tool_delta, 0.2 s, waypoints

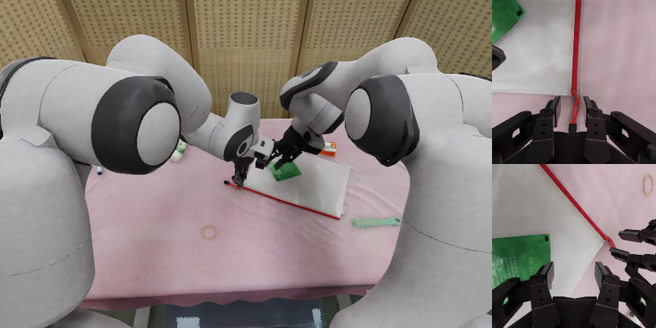R 112 729 628, -53 83 -20, -77 -56 -29, 50. L 7 744 572, 0 100 0, -31 0 -95, 28. Camera 795, 2 76 65, 100 -3 0

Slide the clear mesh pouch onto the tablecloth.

R499500499500500500499 L501502500500499500501
